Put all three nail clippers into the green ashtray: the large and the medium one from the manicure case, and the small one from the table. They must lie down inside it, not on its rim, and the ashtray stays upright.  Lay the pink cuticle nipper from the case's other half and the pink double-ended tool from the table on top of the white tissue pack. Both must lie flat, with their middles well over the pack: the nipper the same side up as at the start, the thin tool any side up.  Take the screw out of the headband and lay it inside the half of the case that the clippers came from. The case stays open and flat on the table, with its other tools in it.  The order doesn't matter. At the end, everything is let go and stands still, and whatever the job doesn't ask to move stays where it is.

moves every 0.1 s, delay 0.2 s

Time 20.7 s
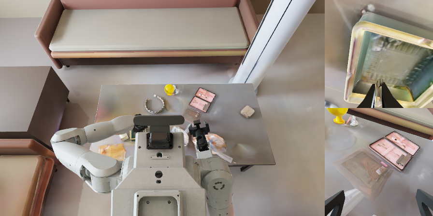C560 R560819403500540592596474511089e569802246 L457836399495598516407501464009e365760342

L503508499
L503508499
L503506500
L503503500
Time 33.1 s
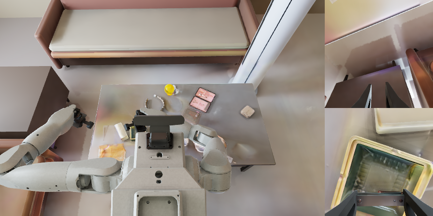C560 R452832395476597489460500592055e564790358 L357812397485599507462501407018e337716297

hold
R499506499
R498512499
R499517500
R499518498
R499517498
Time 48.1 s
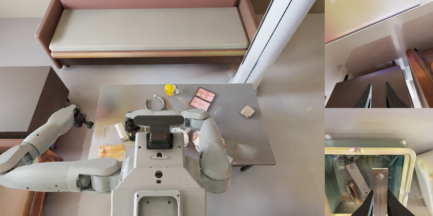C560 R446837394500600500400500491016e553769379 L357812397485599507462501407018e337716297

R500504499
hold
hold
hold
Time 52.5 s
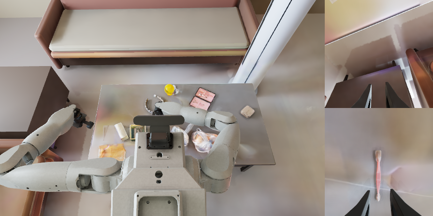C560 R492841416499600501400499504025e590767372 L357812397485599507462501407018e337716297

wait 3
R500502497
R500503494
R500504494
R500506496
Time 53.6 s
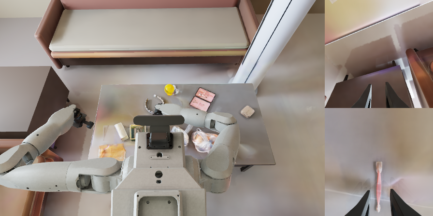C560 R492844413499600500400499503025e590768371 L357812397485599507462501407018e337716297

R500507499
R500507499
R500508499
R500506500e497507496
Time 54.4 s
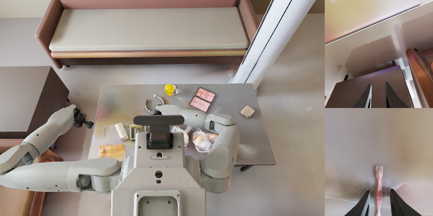C560 R492847413500600500400500503025e589770370 L357812397485599507462501407018e337716297

R500501500500500500474
R500501500500500500474
R500501500500500500487
R501501500500500500494
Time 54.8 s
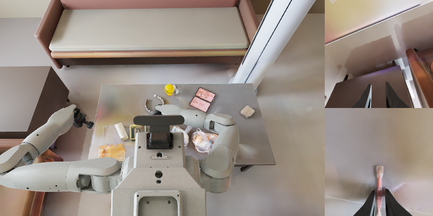C560 R492847414500600500400500503013e589770370 L357812397485599507462501407018e337716297

R501501500500500500494
R501501500500500500494
R498487499
R496473498
R476461493500505500494
R456455491501510501494
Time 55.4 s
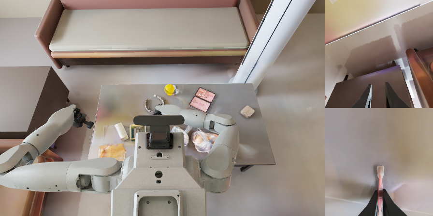C560 R492847413500600500400500503006e589770370 L357812397485599507462501407018e337716297

R439460487502511501494
R428468479501510502494
R429476476500511502494
R430479477499511502494e444494516
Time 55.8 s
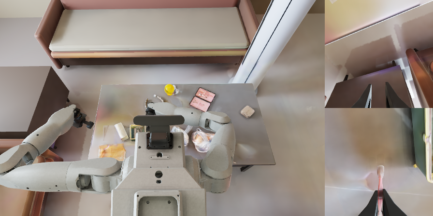C560 R480833410501600500401501516006e582769373 L357812397485599507462501407018e337716297

R433482477499512501500e442489516
R434480481501512500500
R430478482502512501500
R500500500500500500500
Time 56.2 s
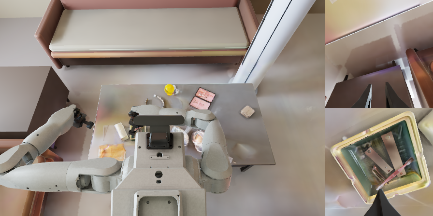C560 R452827398501600498406501534000e559770378 L357812397485599507462501407018e337716297

R500500500500500500500
R513503508500503498500
R506502509501503499500
R499498501
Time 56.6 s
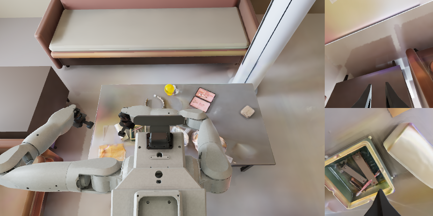C560 R442823396499600499408500540000e548769379 L357812397485599507462501407018e337716297

R497496498
R499497500
R500498501
hold
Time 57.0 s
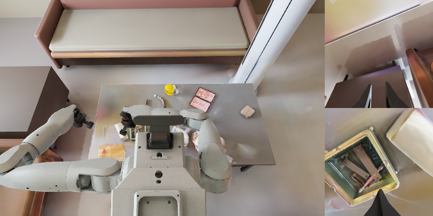C560 R443824397500600500409500541000e550769379 L357812397485599507462501407018e337716297

R503500501500507501514
R506501503500515501514
R511504506501524502513e514498501
R516508509501530502500e519500500
R521510511502532502500
R519510510502531502500
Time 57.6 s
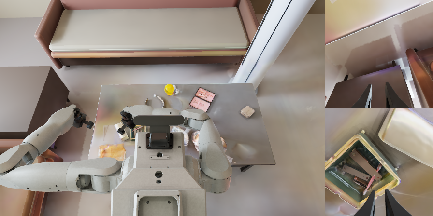C560 R443824397497600501421497562013e551770378 L357812397485599507462501407018e337716297

R513515507502523501500
R510522501500515500500
R505521499500507500500
R502517498
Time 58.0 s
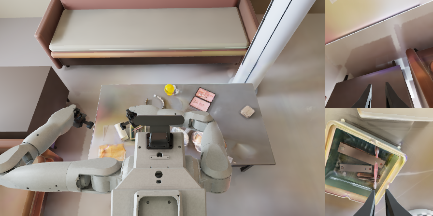C560 R450827402497600506450493587013e557773376 L357812397485599507462501407018e337716297

R501514499
R501512500
R501508500
R500504499e500506495
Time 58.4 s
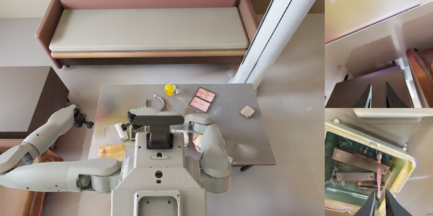C560 R451833402497600506454493589013e558776373 L357812397485599507462501407018e337716297

Re500505496
R500502498
hold
hold
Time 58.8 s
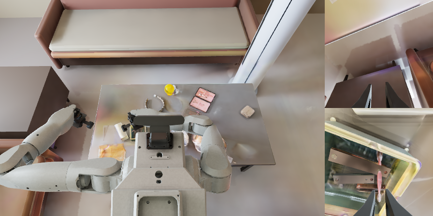C560 R451835402497600506454493588013e557778372 L357812397485599507462501407018e337716297

hold
R500503500
R500506500
R500506500
R499506499
R499506500
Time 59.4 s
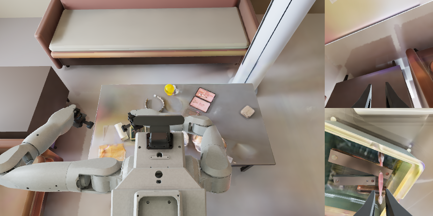C560 R451836402497600506454494588013e557778372 L357812397485599507462501407018e337716297

R499507500e497510491
R500508499e497511490
R500510497
R500510497
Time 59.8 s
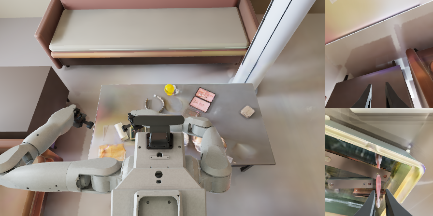C560 R451838403497600507454492588013e557780370 L357812397485599507462501407018e337716297

R499506498
R499503499
hold
hold
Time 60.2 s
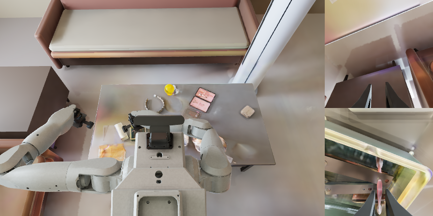C560 R451840403497600506454493589013e556782368 L357812397485599507462501407018e337716297

hold
R500501499500500500487
R500500499500500500487
hold
hold
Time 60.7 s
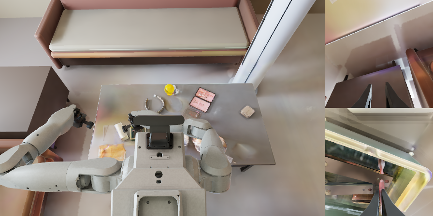C560 R451840402497600506454493589002e556782368 L357812397485599507462501407018e337716297

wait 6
R500494501501500501500
R499487501503500502500
R498485502507500504500
R499487504511500505500
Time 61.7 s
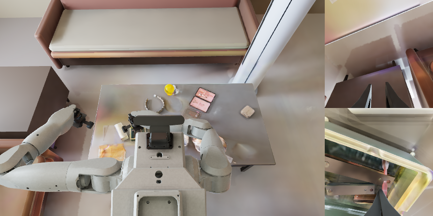C560 R451840402497600506454493589000e556782368 L357812397485599507462501407018e337716297

R502497504508500504500e508514485
R503504502503500502500e502517482
R501508495
R501505495
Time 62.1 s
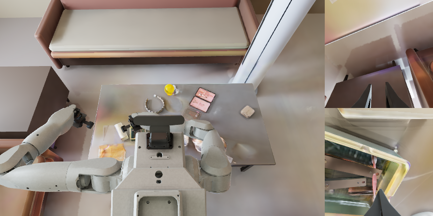C560 R449835404490598519454478586000e559784366 L357812397485599507462501407018e337716297

hold
hold
hold
hold
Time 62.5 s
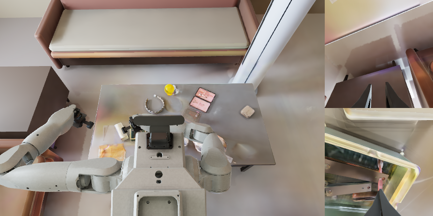C560 R449837402490598518454479587000e559787363 L357812397485599507462501407018e337716297

R501502502500500500514
R502504503500500500514
R502506502500500500512
R501507502e496511487
R500507502e494514485
R500512497
